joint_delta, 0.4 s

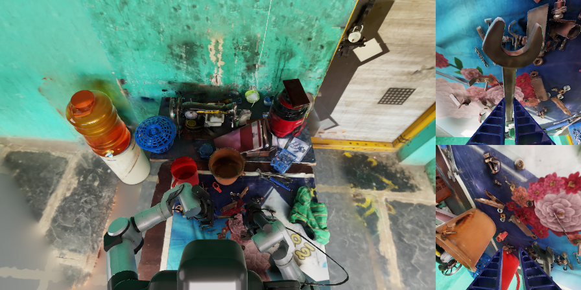R joints -7 -27 12 -139 -23 87 45, 370 -153 122, 57 17 -80, -81 28 -52, 24. L joints -58 34 -50 -97 68 80 -63, 347 -22 85, -1 -32 -95, 100 -4 0, 13. Camera 33 -45 1310, 50 1 -87, -1 -100 -1

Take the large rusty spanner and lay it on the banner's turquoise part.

R489476473532468486502499 L542523512453486505498487
